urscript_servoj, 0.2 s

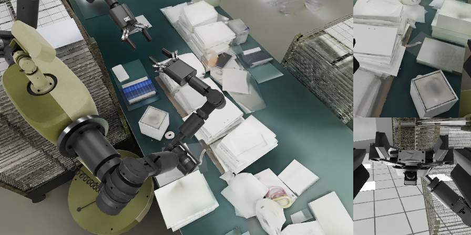R joints -54 92 93 -84 85 94 119, 460 2 508, 0 100 -5, -100 0 0, 62. L joints -57 90 106 -97 -66 -87 -50, 458 103 502, -1 -87 -49, -100 -1 5, 77. Camera -12 -624 1235, 36 38 -85, 73 -69 0
servoj([-0.9456, 1.6043, 1.6276, -1.4630, 1.4879, 1.6466, 2.0806]) # right
rq_move(51) # right
servoj([-0.9986, 1.5724, 1.8478, -1.6990, -1.1460, -1.5161, -0.8666]) # left
rq_move(1) # left

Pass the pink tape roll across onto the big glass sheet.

servoj([-0.9470, 1.6047, 1.6239, -1.4536, 1.4856, 1.6472, 2.0751]) # right
rq_move(43) # right
servoj([-1.0343, 1.5734, 1.8463, -1.7028, -1.1947, -1.5687, -0.8632]) # left
rq_move(0) # left
